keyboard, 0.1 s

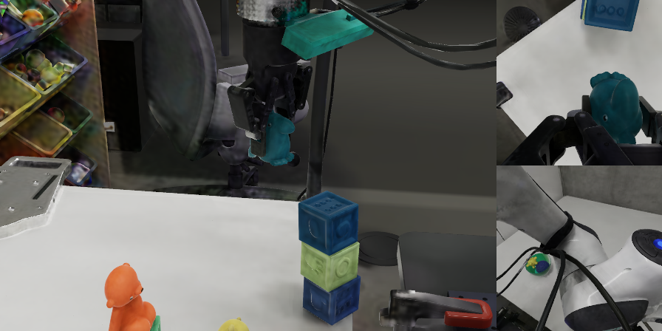R 30 352 831, 0 100 3, -66 2 -75, 47. Camera 569, 0 42 91, 100 0 0

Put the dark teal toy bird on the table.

> a9 f7 w8 x41
